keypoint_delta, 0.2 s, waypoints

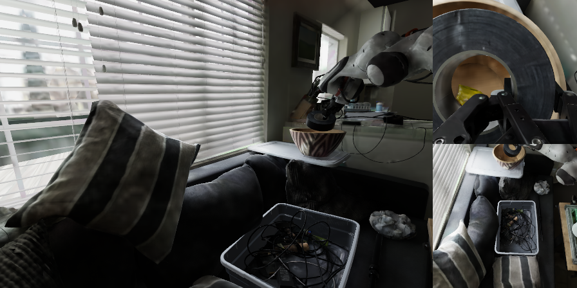R 663 126 1264, -3 77 64, 92 -23 32, 43. Camera 392, -1 21 98, 100 3 0

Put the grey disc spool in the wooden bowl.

R497489516535491511461512484
